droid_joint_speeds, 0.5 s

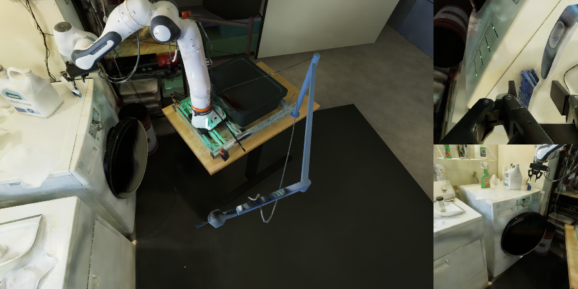R joints -25 6 -9 -112 -8 135 52, 533 -386 124, 17 -26 -95, 98 15 13, 45. Camera 497 911 965, -33 -50 -80, -83 56 0

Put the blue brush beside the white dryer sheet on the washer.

[0.03, 0.10, 0.00, 0.14, -0.09, -0.04, 0.02, 0.48]
